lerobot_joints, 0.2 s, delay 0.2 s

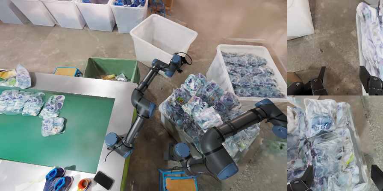R joints -148 -96 -69 -90 91 -4, 202 -873 490, 15 -21 -97, -82 -58 0, 88. L joints -116 -146 -25 -74 88 17, 788 -233 307, 37 -22 -90, -68 -73 -10, 55. Camera -172 -1 1428, 47 7 -88, 14 -99 0
{"right_j1.pos": -148.2, "right_j2.pos": -96.1, "right_j3.pos": -69.4, "right_j4.pos": -89.7, "right_j5.pos": 91.0, "right_j6.pos": -3.8, "right_grip.pos": 100, "left_j1.pos": -115.7, "left_j2.pos": -145.9, "left_j3.pos": -24.6, "left_j4.pos": -73.9, "left_j5.pos": 88.2, "left_j6.pos": 17.2, "left_grip.pos": 63}

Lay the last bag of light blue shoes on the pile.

{"right_j1.pos": -148.2, "right_j2.pos": -96.1, "right_j3.pos": -69.4, "right_j4.pos": -89.7, "right_j5.pos": 91.0, "right_j6.pos": -3.8, "right_grip.pos": 100, "left_j1.pos": -102.8, "left_j2.pos": -150.1, "left_j3.pos": -16.1, "left_j4.pos": -83.2, "left_j5.pos": 87.8, "left_j6.pos": 32.5, "left_grip.pos": 63}
